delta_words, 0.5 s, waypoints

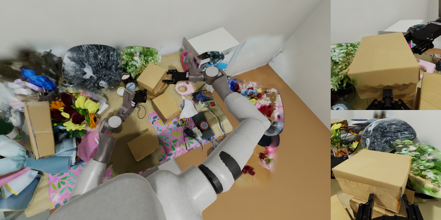R -2 661 518, -96 23 14, 14 -1 99, 52. L -116 681 438, 52 17 84, 83 12 -54, 0. Camera 861, 0 91 42, 100 0 0

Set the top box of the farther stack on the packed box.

R left 34 down 5 near 123 tipnear 1 ccw 1 tipright 1 close 2 L left 25 up 5 near 114 cw 1 tipright 1
